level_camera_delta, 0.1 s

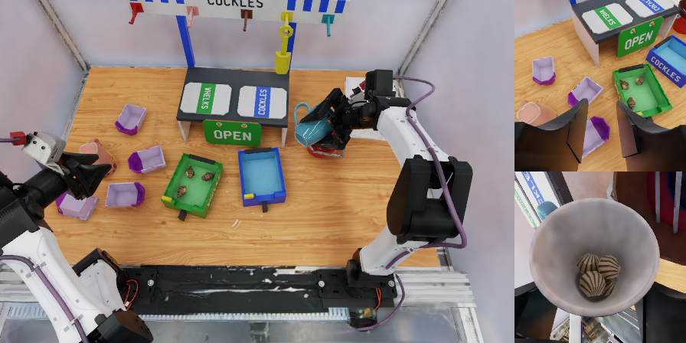R 162 700 486, -61 68 40, 56 73 -38, 75. L -333 595 326, 51 21 84, 86 1 -52, 35. Camera 855, 1 89 46, 100 -2 0

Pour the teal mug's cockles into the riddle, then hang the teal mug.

R494500484480499516489 L500500500500500500501
